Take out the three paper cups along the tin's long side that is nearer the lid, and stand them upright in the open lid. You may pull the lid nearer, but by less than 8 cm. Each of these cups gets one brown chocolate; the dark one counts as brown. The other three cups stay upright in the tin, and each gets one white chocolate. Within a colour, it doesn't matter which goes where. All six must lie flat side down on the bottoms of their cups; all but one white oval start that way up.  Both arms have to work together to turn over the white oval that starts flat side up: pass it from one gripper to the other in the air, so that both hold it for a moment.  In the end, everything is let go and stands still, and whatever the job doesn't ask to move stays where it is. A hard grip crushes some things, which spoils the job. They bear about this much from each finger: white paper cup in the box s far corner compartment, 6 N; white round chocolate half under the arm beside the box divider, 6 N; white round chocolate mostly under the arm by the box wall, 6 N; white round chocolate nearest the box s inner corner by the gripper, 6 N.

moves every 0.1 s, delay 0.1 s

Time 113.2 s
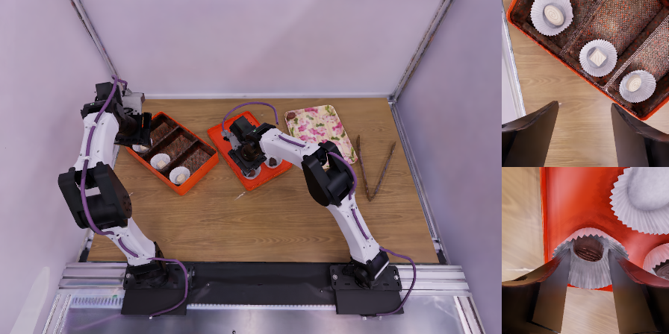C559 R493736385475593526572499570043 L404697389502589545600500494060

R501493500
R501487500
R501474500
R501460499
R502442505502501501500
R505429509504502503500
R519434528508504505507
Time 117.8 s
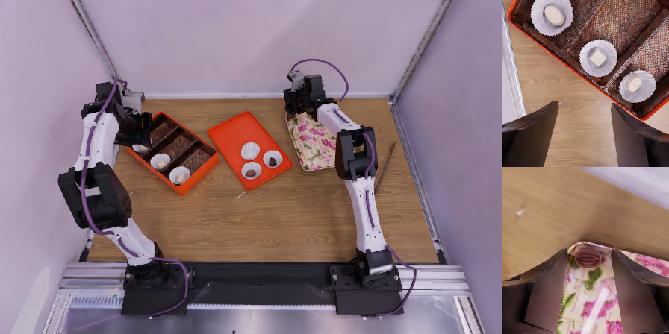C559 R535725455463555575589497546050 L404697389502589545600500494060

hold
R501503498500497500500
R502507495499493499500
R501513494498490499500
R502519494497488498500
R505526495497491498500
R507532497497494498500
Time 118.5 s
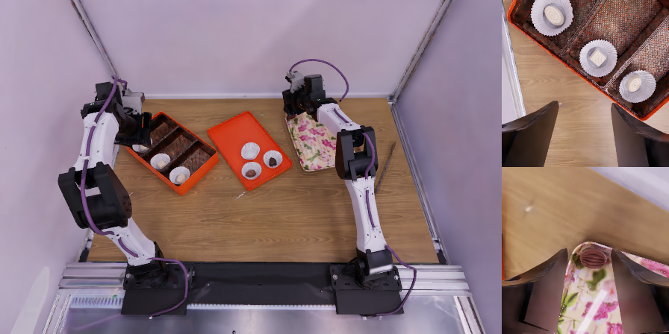C559 R533725454457554572585497553050 L404697389502589545600500494060

R507535497496497498500
R506534497497498498500
R505528498497499499500
R505522498
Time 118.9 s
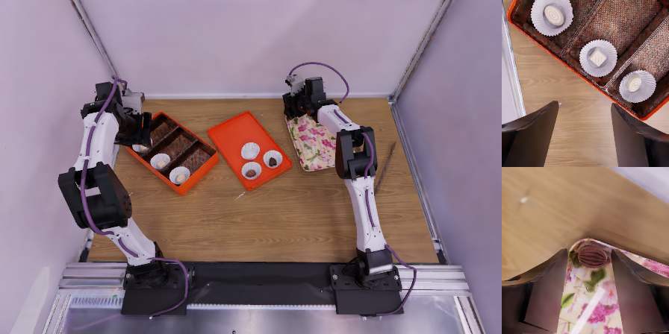C559 R534729454456556570583497555050 L404697389502589545600500494060

R505520498
R505520498
R506520498
R505520498
R506520497
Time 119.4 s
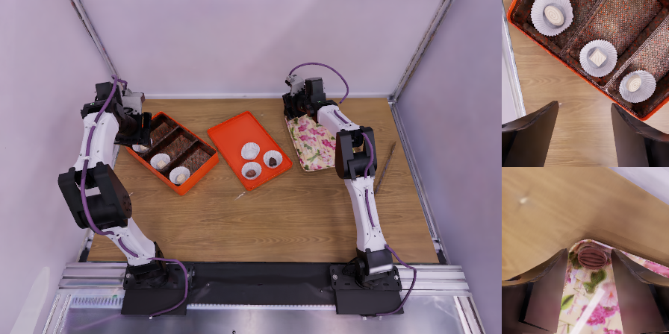C559 R533730454455556570583497555050 L404697389502589545600500494060

R505517497
R504511497
R502506498
R501505498
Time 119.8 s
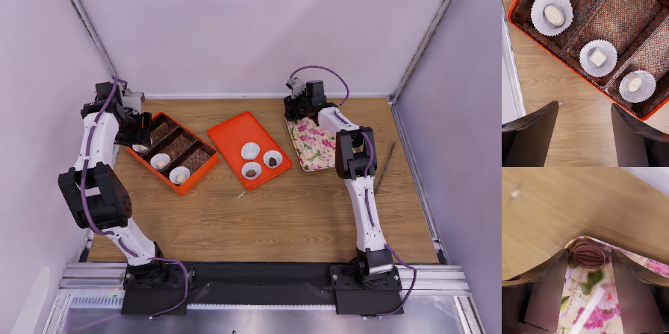C559 R535733454455556569583497556050 L404697389502589545600500494060

R499502498
R499500499
hold
R498500499
R498500499
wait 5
R500501499500500499491
R501503500500500499491
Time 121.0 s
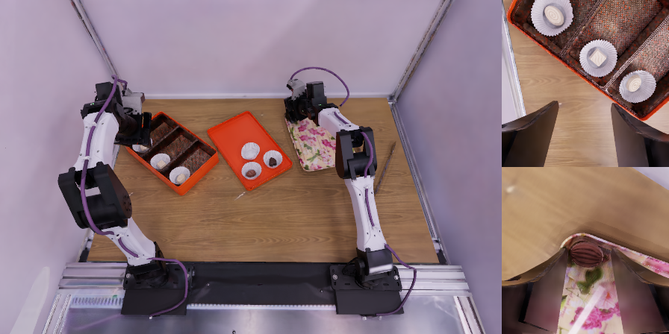C559 R535734453456557569583498556048 L404697389502589545600500494060

R501502500500500500493
R501502500
R501502500
R500502500
R500502500501500500488
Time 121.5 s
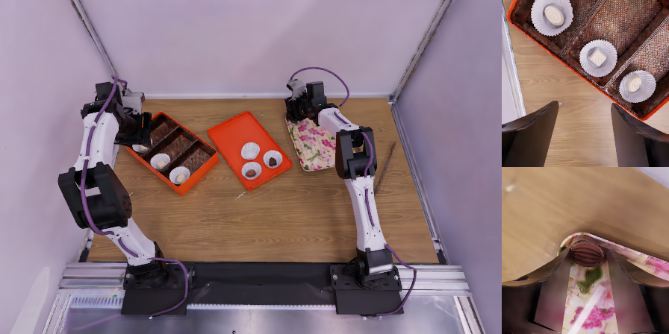C559 R535735453456557569583498556041 L404697389502589545600500494060

R499503500501500500488
R499502500501500500491
R500501500500500500494
R501502500500500500494
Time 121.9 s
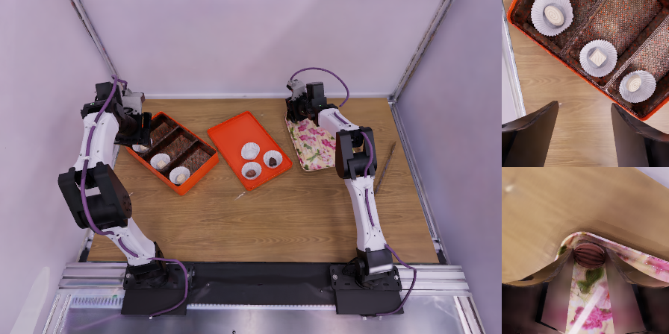C559 R535735453456557569583497556035 L404697389502589545600500494060

R501501500500500500495
R500495499500500500505
R500489499
R500474499
R500459499
R497438494498498499500
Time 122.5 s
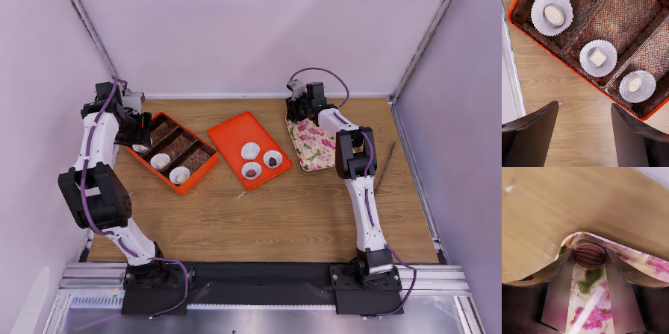C559 R535735453456557569583497556035 L404697389502589545600500494060

R493417491498495498500
R474414476499490496500
R457421459499485495500
R439448437496481493500
